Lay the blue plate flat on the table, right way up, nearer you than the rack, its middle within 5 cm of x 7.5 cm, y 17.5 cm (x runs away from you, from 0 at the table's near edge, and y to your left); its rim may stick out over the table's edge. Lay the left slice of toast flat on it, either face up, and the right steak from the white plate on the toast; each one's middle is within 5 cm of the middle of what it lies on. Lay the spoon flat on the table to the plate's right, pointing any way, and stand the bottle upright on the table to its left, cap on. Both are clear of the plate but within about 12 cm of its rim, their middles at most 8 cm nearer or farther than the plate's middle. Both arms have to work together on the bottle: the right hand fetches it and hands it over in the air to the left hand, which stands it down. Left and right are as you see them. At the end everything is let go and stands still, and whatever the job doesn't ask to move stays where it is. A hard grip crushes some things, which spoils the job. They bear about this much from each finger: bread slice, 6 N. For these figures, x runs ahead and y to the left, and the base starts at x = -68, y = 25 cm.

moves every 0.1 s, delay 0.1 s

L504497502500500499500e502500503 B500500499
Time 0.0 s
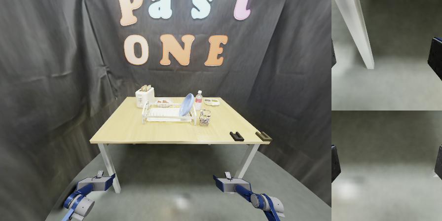C528 R595692367499567574600501501086e600641237 L402689367498566575600499503086e400641238 E500528

R502502498 L516486510500500495500e506500511
R503502498 L532475516499502490500e512500520
R502502499 L550461521499504486500e518498530
R501501499 L566448522499507483500e522496537
L580434520499512482500e526492542
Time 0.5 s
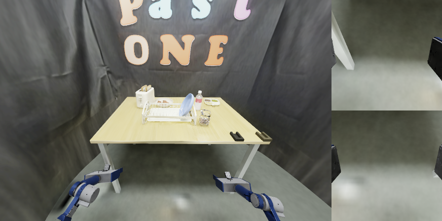C528 R595692367499567574600501501086e600641238 L419678373513568572599483499086e406640247 E500528

L590420512500518482500e528488546
L596408501503523483500e529484545
L595400487505526485500e530480544
L587399473506528488500e529476542
L575405463509529491500e526474538
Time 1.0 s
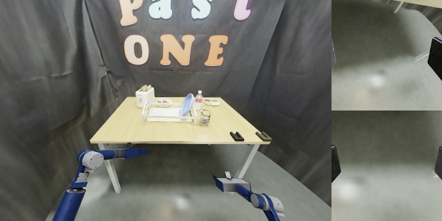C528 R595692367499567574600501501086e600641238 L468634372559556558581456461086e421633269 E500528

L560416457510528495500e523475532
L544432457510524497500e519477526
L529450465509518498500e514482518
L515471479505510499500e508489510
L505488493502503500500e503495505
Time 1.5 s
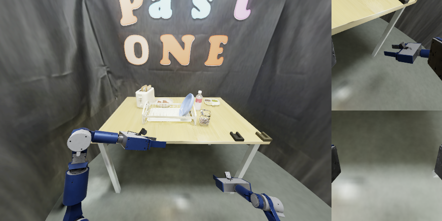C528 R595692367499567574600501501086e600641238 L494599352583544535553459425086e431622282 E500528

L501495499
L500497499
L500497499
L500497500
L500497500
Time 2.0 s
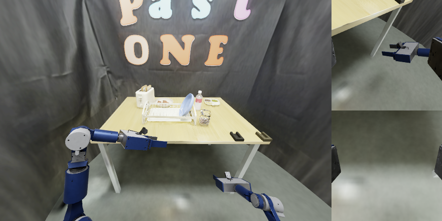C528 R595692367499567574600501501086e599641238 L495597351583543534552461424086e432621283 E500528

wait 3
R499499501500501502500e500500501
R497494502500503506500e498500502
R493487504500506511500e495500505
R487481506499510518500e492500507
R483474507499512523500e490500510
R480467508499512526500e488500511
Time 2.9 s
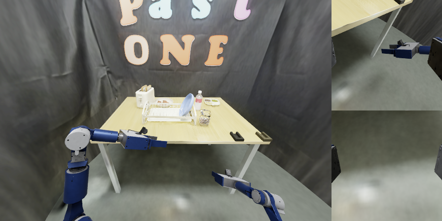C528 R590684369492567573595527486086e596641241 L495597351583543534552461424086e432621284 E500528

R476462508499512529500e486500513
R472456506498513532500e485499514
R469451503497512534500e484499515
R467446501496510535500e484498516
R467442498495508535500e483497517
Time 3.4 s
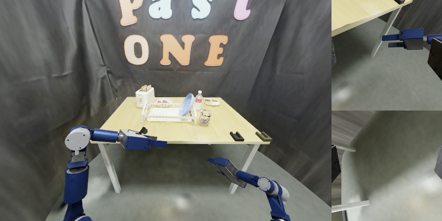C528 R575659371469560574556574464086e588640248 L495597351583543534552461424086e432621284 E500528

R467440494495507534500e483496516
R467440489495505533500e483496515
R469442485494502530500e483495515
R472445482493500528500e484494516
R474449479493499525500e485494514
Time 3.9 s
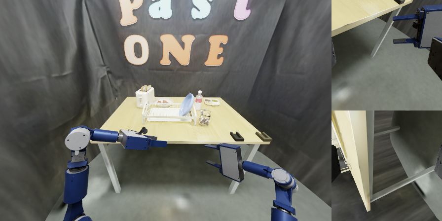C528 R559631365445544571507587452086e580638256 L495597351583543534552461424086e432621284 E500528

R477455478494498521500e487494512
R481461478494497518500e488494511
R484468480495497514500e490495510
R487475483496498510500e492496507
R491482487497498508500e494497505
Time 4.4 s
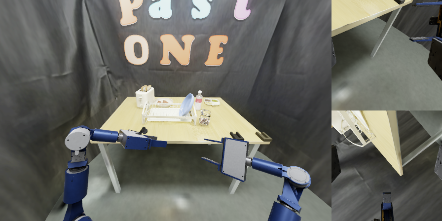C528 R548609353429530564479578441086e574636262 L495597351583543534552461424086e432621284 E500528

R495490493498499505500e497498504
R498496497e499499502
hold
hold
hold
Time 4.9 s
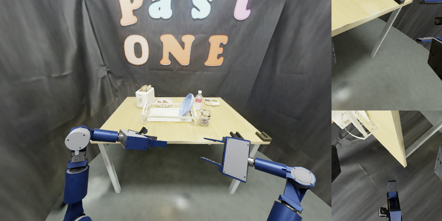C528 R547606351427528563476576439086e573635263 L495597351583543534552461424086e432621284 E500528

hold
B505498500
B509496500
B514494500
B516493500
B517492500
B517492500
B517492500
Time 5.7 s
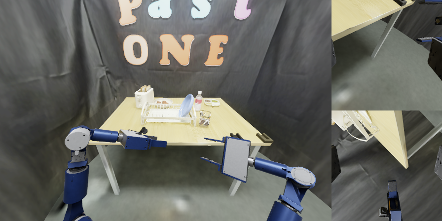C528 R547606355427528562476576439086e573635267 L494596355583543535552461424086e432621287 E500528

B517492500
B517492500
B517492500
B517492500
B517492500
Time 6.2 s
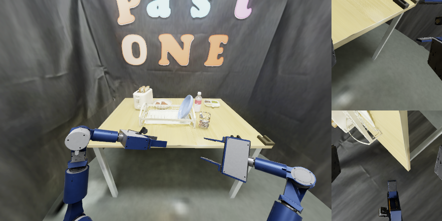C527 R547608355427528563476575439086e573637267 L495599355583543534552461424086e432623288 E500528

B517491500
B517491500
B517491500
B517492500
B517492500
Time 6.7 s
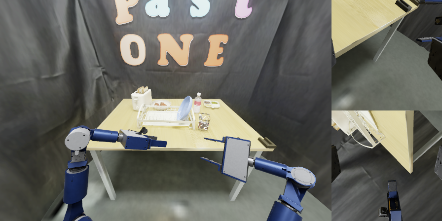C528 R544603354427528562477575439086e571632266 L492594353583543535553461425086e430618285 E500528

B517492500
B517492500
B517492500
B517492500
B517492500
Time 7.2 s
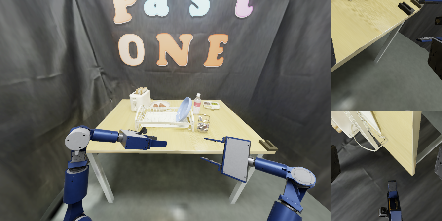C528 R546606351427528563476575439086e572635262 L494597350583543535552461424086e431621283 E500528

B517492500
B517492500
B517492500
B517491500
B517491500
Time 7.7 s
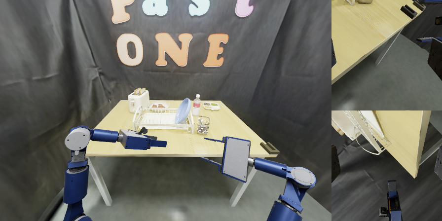C528 R547605354428528563476575439086e572634266 L495596355583543534552461424086e431620288 E500528

B517491500
B517492500
B517492500
B517492500
B517492500
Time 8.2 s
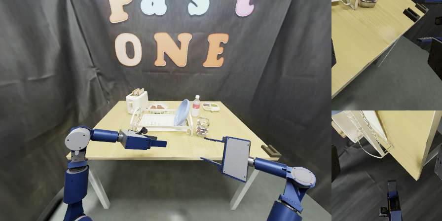C528 R548607353428528564475575439086e573636264 L496598353584543534551461424086e432622286 E500528

B517492500
B517492500
B517492501
B517492501
B517492500
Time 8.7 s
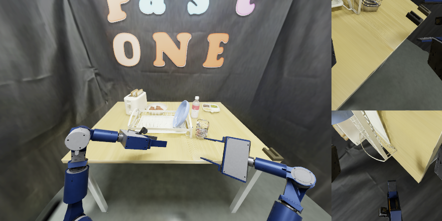C528 R544603356427528563476575439086e570632268 L491594356583543535552461424086e429618288 E500528

B517492500
B517492500
B517491500
B517491500
B517491500
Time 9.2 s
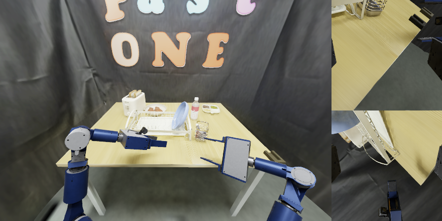C528 R551607354427528562476575439086e577636266 L498598353583543535553461425086e436622285 E500528

B518492500
B518492500
B517492500
B517492500
B517492500
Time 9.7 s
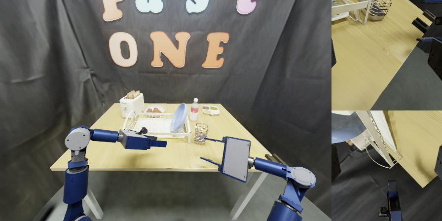C528 R544606348427528563476575439086e570635260 L492597348583543535552461424086e429621280 E500528

B517492500
B517492500
B517492500
B517492500
B517492500
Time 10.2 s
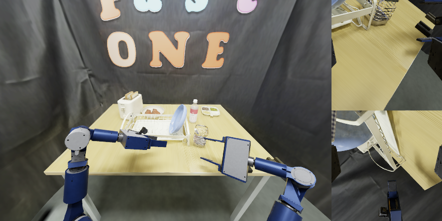C528 R553605353427528563476575439086e579633265 L501595353583543535552461424086e438620285 E500528

B517491500
B517491500
B517491500
B517492500
B517492500
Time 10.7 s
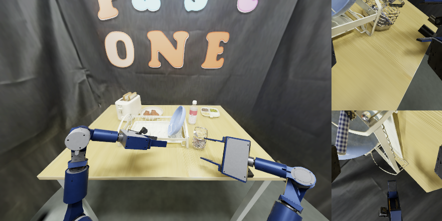C528 R548606352427528563476575439086e573635264 L495596352583543534552461424086e432621284 E500528

B517492500
B517492500
B517492500
B517492500
B517492500
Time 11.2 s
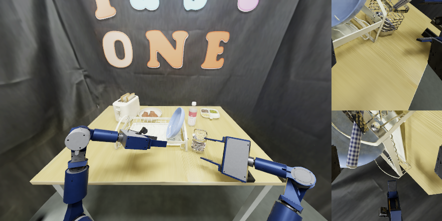C528 R549605354426528562477575439086e576634266 L496596354583543536553461425086e435620285 E500528

B517492500
B513494500
B508496500
hold
hold
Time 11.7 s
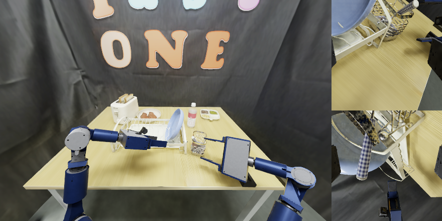C528 R546605350427528563476575439086e572634261 L494596350583543534552461424086e431620282 E500531

hold
hold
E500579
E500579
E500532
hold
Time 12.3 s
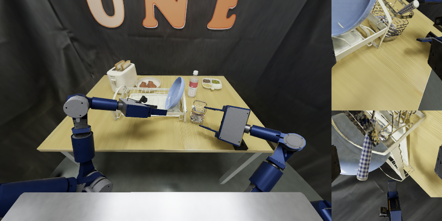C543 R544606348427528563476575439086e570634260 L492596348583543534552461424086e429620280 E500543

hold
hold
L501499503e500497503
L504497511500501502500e502490510
L508494520500503504500e506480519
L512489526500504505500e508471525
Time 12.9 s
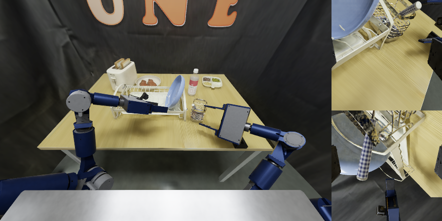C544 R544605348427528563476575439086e570634259 L494595352583546533552462423086e431615285 E500544

L514485528500504505500e509466527
L515481525500505505500e509462526
L516480520500506504500e509461523
L515481515500506503500e508464518
L512484509499504503500e506471513
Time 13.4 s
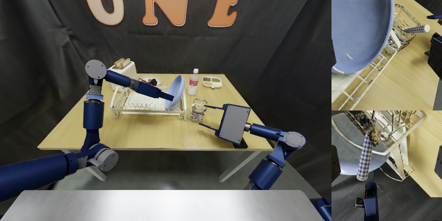C544 R544605348427528563476575439086e570634259 L501588364581553525548465419086e434600296 E500544

L507489505500502502500e504482508
L503495502e502493503
hold
hold
hold
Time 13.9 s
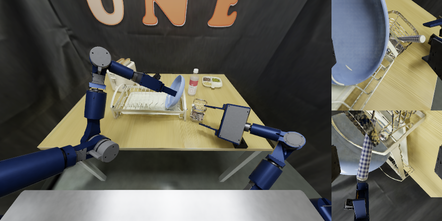C544 R544605348427528563476575439086e570634259 L504584366580555522546467418086e436592299 E500544

hold
L504502501500501500465
L509503502500501500465
L511504502500500500472
L510504503500500500481
L510503502500501500493
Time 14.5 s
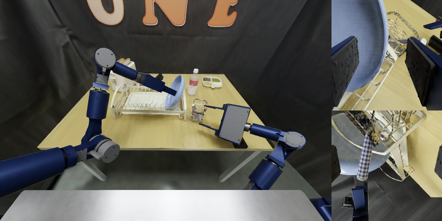C544 R545605348427528563476575439086e570634259 L507585367581555522545466418040e437592299 E500544

L509503502
L508503502
L506502501
L505502501
L505503502
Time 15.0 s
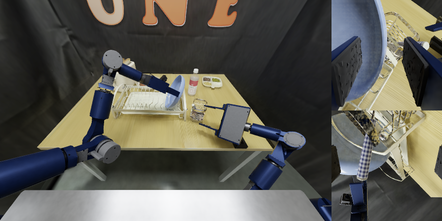C544 R545605348427528563476575439086e570634259 L512588367581555521545466417037e438591299 E500544

L505503502
L505502501
L505502501
L504502501
L503501501
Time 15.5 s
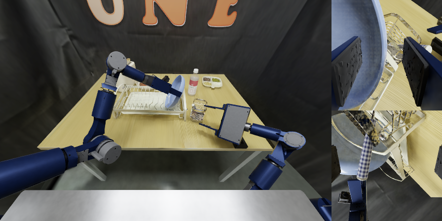C544 R545605348427528563476575439086e570634259 L514589368581555521545466417037e439591298 E500544

L503501501
L504502501
L504502501
L503501500
L502501500
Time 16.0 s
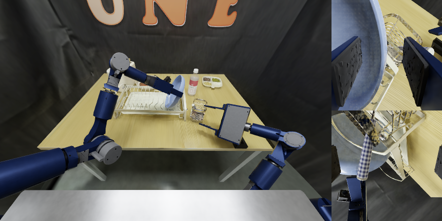C544 R545605348427528563476575439086e570634259 L516590369581555521545466417037e440591298 E500544

L503502501
L504502501
L503502501
L503502501
hold
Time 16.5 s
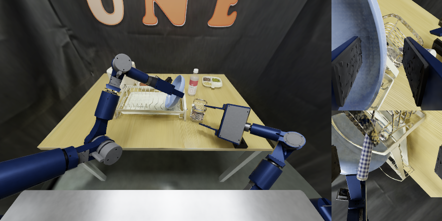C544 R545605348427528563476575439086e570634259 L518591369581555521545466417037e440591298 E500544

hold
L500500500500500500464
L500500500500500500464
L500499500500500500489
hold
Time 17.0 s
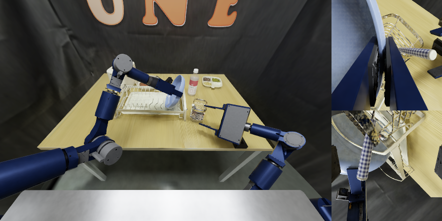C544 R545605348427528563476575439086e570634259 L518591369581555521544466417004e440591298 E500544

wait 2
L498499500500500498497
L497497500499500496497
L494495500499500494497
L492494500500500491497
L492494500500500490497
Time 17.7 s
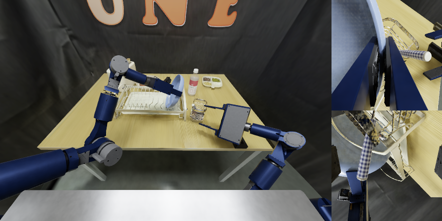C544 R545605348427528563476575439086e570634259 L517589369585549520542462417004e440593297 E500544

L492494500499500490497
L490493501500500490497
L488494501500500489497
L488495500500500488497
L488494500500500488497
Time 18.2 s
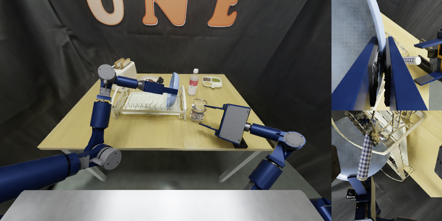C544 R545605348427528563476575439086e570634259 L510586369594529520532453418004e438601293 E500544

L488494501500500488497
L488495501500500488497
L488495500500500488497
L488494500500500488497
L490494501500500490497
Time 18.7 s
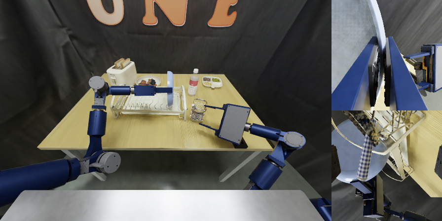C544 R544605348427528563476575439086e570634259 L504582369598506520520446418000e436606290 E500544

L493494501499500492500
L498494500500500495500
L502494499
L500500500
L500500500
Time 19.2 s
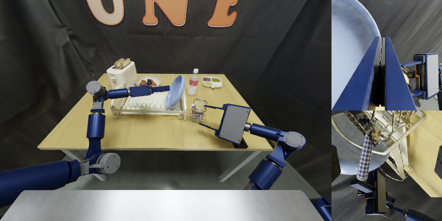C544 R544605348427528563476575439086e570634259 L502581370598499521517445419000e436608289 E500544

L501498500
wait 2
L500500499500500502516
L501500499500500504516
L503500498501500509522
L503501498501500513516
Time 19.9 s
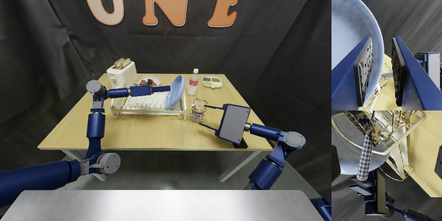C544 R544605348427528563476575439086e570634259 L503581369598506521521445419029e436607290 E500544

L503501498501500513520
L503501498501500512516
L502501499501500509500
L502501498500500509516
L503501498500500511516
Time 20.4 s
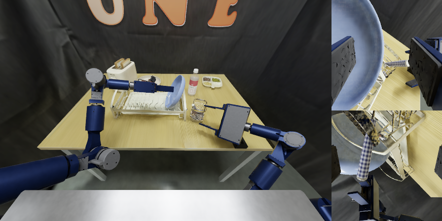C544 R544605348427528563476575439086e570634259 L505582368595525520531451418060e435602294 E500544

L502500499501500510500
L502500498501500510516
L502501498501500511516
L502501499501500510500
L502501499501499510506
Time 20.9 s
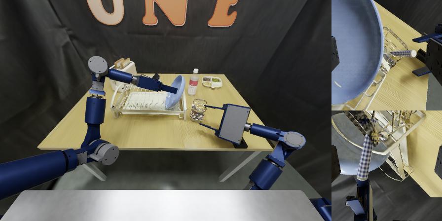C544 R545605348427528563476575439086e570634259 L506582367589541520538459417080e435596297 E500544

L502500498501499511506
L501500499500500508500
L501499500500500505500
L500500499500500505500
L500500499
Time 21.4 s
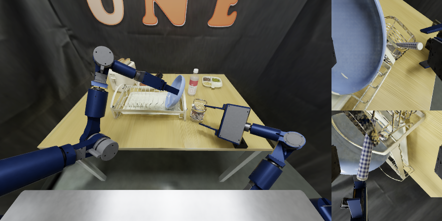C544 R545605348427528563476575439086e570634259 L507583367581555521544465417086e436591300 E500544

hold
hold
hold
L503502502501499500460
L506504502501499500460
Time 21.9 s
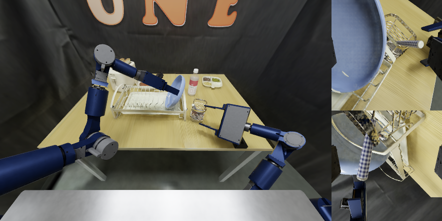C544 R545605348427528563476575439086e570634259 L507583367581555521545466417074e436590300 E500544

L508505502500500501473
L508505502500500501485
L508504502500500500495
L507504502
L506504502
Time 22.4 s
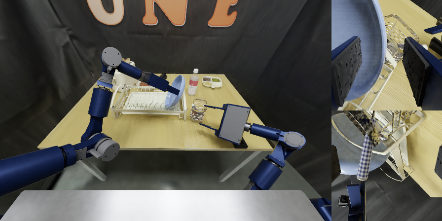C544 R545605348427528563476575439086e570634259 L511586368580555522545466418037e437590300 E500544

L504503501
L504503501
L504503501
L504502501
L504502502
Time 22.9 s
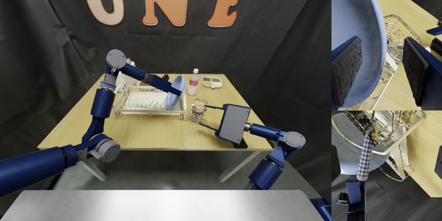C544 R545605348427528563476575439086e570634259 L514587369580555522545466418037e438590299 E500544

L503502501501499501500
L503502501
L504502501
L503502501
L503502501
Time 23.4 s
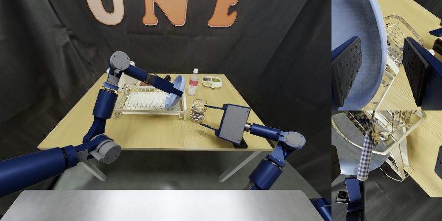C544 R545605348427528563476575439086e570634259 L515589369580556523546467418037e439590299 E500544

L503502501
L503502501
L503502501
L503502501
L503502501
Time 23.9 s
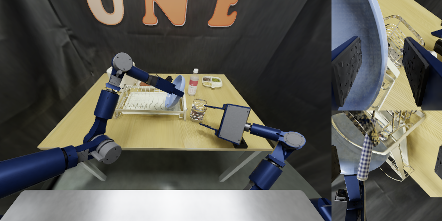C544 R545605348427528563476575439086e570634259 L517590370580556523546467418037e440590299 E500544

hold
hold
L500500500500500500464
L500500500500500500464
L500500500500500500489
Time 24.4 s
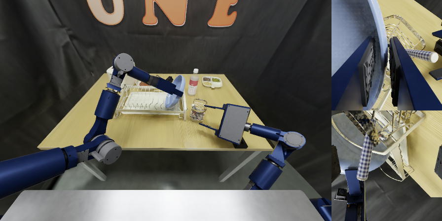C544 R545605348427528563476575439086e570634259 L518590370580556523546467418008e440591298 E500544

hold
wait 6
L498498500500500498497
L496497500500501496497
L494496500499501493497
L493494500499500491497
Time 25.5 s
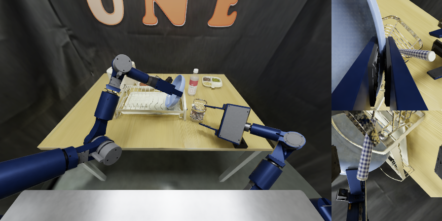C544 R545605348427528563476575439086e570634259 L517590369582553521544465417004e439592298 E500544

L492494500499500491497
L492494499498500490497
L493495499498500492497
L494497500499500494497
L495498500499500494498
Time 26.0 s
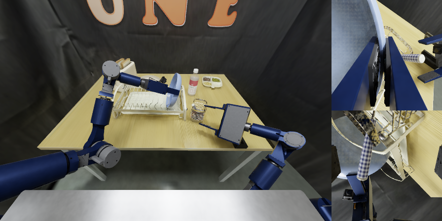C544 R545605348427528563476575439086e570634259 L514587369590539520537458417004e438598296 E500544

L496498500499500495498
L497498500499499496498
L497498500499499496498
L496498500499500496498
L496498500499500496498
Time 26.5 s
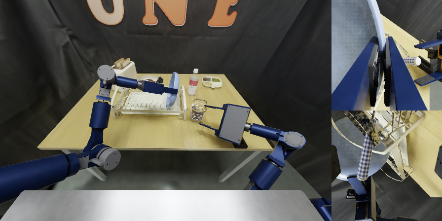C544 R545605348427528563476575439086e570634259 L511586369593532521534455417004e437600294 E500544

L497498500499500496498
L497498500499500497498
L496497500499500496498
L497498500500500497498
L497499500499500497498
